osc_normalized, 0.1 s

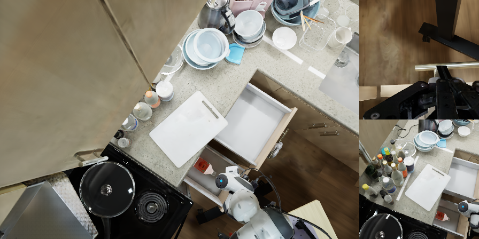R 308 -52 -126, -39 -39 -83, -47 86 -19, 0. Camera 702 173 1436, 7 -3 -100, -44 -90 0

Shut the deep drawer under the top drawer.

[-0.069, -0.017, -0.106, 0.061, -0.029, 0.022, 0.99]
